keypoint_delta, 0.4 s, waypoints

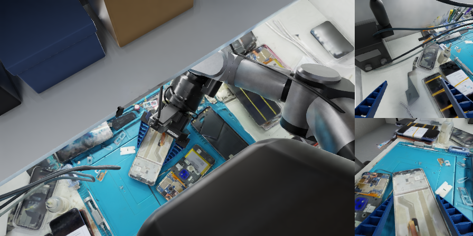R -66 785 169, -47 53 -71, -83 1 55, 80. L -402 638 -136, -15 56 81, 98 1 17, 101. Camera 793, 0 95 32, 100 0 0

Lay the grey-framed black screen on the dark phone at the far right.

R580471523432500527484498546
